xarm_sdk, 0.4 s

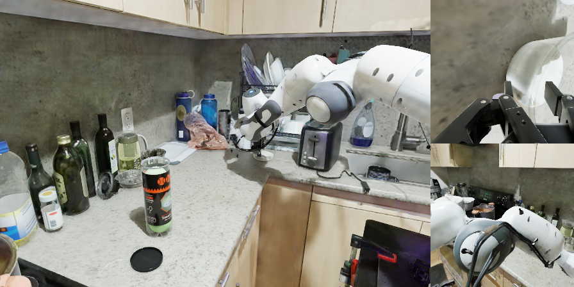R 665 -539 51, 6 -50 -86, 5 -86 50, 41. Camera 211 573 483, 51 -80 -32, -84 -54 1
arm.set_servo_cartesian([665.2, -539.4, 51.1, 149.9, -1.3, 4.0])
arm.set_gripper_position(400)

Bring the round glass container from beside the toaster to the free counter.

arm.set_servo_cartesian([665.5, -539.4, 51.1, 149.9, -1.4, 4.1])
arm.set_gripper_position(17)
